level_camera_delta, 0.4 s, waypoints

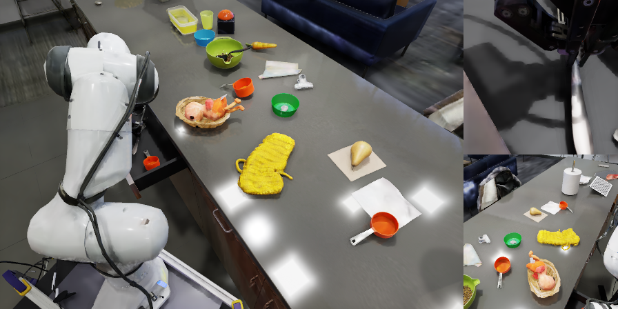R -428 885 826, 21 96 19, 98 -20 -7, 8. Camera 781, 0 78 63, 100 0 0

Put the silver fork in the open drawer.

R496502502501499502492
